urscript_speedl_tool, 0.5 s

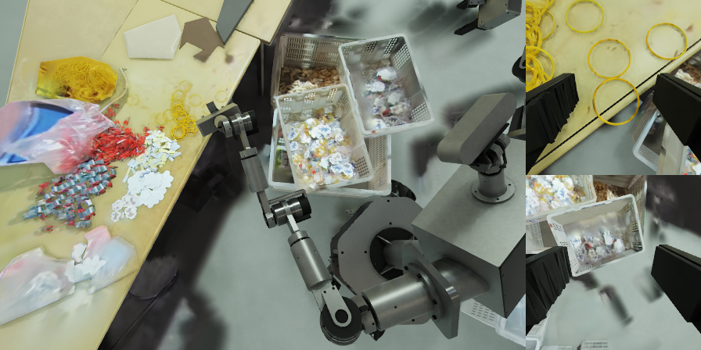R 620 786 674, -18 96 22, 9 -21 97, 72. L -177 1003 449, -27 83 50, 88 0 48, 71. Camera 1024, 0 98 22, 100 0 0

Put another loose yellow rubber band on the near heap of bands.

speedl(in_tool([0.000, 0.000, 0.000, 0.00, 0.00, 0.00]), a=5) # right
rq_move(0) # right
speedl(in_tool([-0.002, -0.007, 0.005, 0.02, -0.01, 0.00]), a=5) # left
rq_move(78) # left
